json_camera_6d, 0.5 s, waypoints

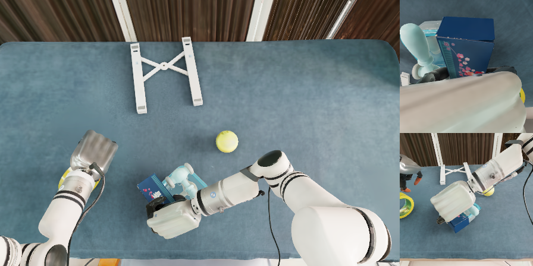R -87 184 757, -23 -8 97, -78 61 -14, 55, tips 4 97 122, -3 141 140, -16 90 98, -25 93 73, -49 92 72. L -250 75 764, -27 25 93, 26 -91 32, 38, tips -25 88 123, -16 121 153, 4 76 101, 21 83 94, 39 86 86. Camera 866, 1 -40 -92
{"right": {"position": [-0.087, 0.184, 0.757], "rotation": [0.580, 0.788, 0.206, -0.781, 0.610, -0.137], "gripper": 0.055, "thumb": [0.004, 0.097, 0.122], "index": [-0.003, 0.141, 0.140], "middle": [-0.016, 0.090, 0.098], "ring": [-0.025, 0.093, 0.073], "little": [-0.049, 0.092, 0.072]}, "left": {"position": [-0.250, 0.075, 0.764], "rotation": [-0.926, -0.330, -0.181, 0.261, -0.909, 0.324], "gripper": 0.038, "thumb": [-0.025, 0.088, 0.123], "index": [-0.016, 0.121, 0.153], "middle": [0.004, 0.076, 0.101], "ring": [0.021, 0.083, 0.094], "little": [0.039, 0.086, 0.086]}}

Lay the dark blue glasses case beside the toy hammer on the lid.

{"right": {"position": [-0.084, 0.186, 0.762], "rotation": [0.570, 0.793, 0.215, -0.787, 0.602, -0.135], "gripper": 0.010, "thumb": [0.004, 0.097, 0.122], "index": [-0.003, 0.141, 0.140], "middle": [-0.016, 0.090, 0.098], "ring": [-0.025, 0.093, 0.073], "little": [-0.049, 0.092, 0.072]}, "left": {"position": [-0.250, 0.075, 0.764], "rotation": [-0.927, -0.330, -0.180, 0.261, -0.909, 0.325], "gripper": 0.044, "thumb": [-0.025, 0.088, 0.122], "index": [-0.016, 0.121, 0.153], "middle": [0.004, 0.076, 0.101], "ring": [0.021, 0.083, 0.094], "little": [0.039, 0.086, 0.086]}}
